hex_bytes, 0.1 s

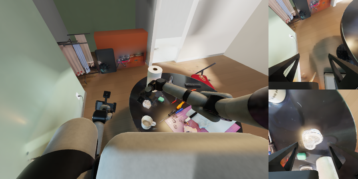R 103 599 455, 1 100 -2, -75 2 66, 89. L -206 563 396, -14 64 76, 98 21 -1, 89. Base. Camera 668, 0 72 70, 100 1 0

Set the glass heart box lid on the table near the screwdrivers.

7FE804804800800800030800800800800800800027800800800
